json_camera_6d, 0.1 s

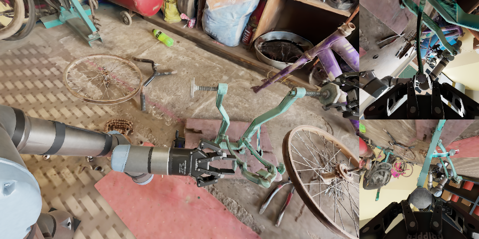R 418 -70 467, -100 -6 4, -7 96 -27, 61. L 141 125 458, 100 5 -4, 4 -97 -24, 40. Camera 751, -1 -57 -82
{"right": {"position": [0.418, -0.070, 0.467], "rotation": [0.025, 0.276, 0.961, -0.066, 0.960, -0.273], "gripper": 0.061}, "left": {"position": [0.141, 0.125, 0.458], "rotation": [0.049, -0.235, 0.971, 0.043, -0.970, -0.238], "gripper": 0.040}}

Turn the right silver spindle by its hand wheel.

{"right": {"position": [0.418, -0.070, 0.465], "rotation": [-0.012, 0.728, 0.686, -0.071, 0.684, -0.726], "gripper": 0.021}, "left": {"position": [0.141, 0.125, 0.458], "rotation": [0.066, -0.717, 0.694, 0.008, -0.695, -0.719], "gripper": 0.040}}
